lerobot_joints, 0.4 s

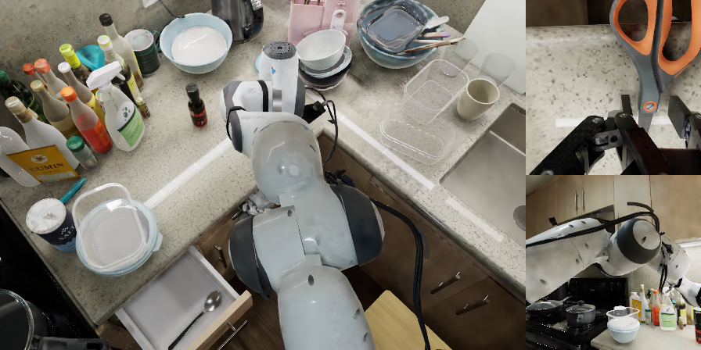R joints -24 55 -16 -71 17 126 -41, 618 -432 17, 0 -1 -100, 2 100 -1, 40. Camera 173 30 1000, 34 -32 -88, -68 -73 0
{"j1.pos": -23.8, "j2.pos": 55.5, "j3.pos": -16.0, "j4.pos": -71.5, "j5.pos": 17.2, "j6.pos": 125.8, "j7.pos": -40.7, "grip.pos": 46}

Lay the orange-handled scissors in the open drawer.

{"j1.pos": -23.8, "j2.pos": 55.5, "j3.pos": -16.0, "j4.pos": -71.5, "j5.pos": 17.2, "j6.pos": 125.4, "j7.pos": -40.7, "grip.pos": 0}
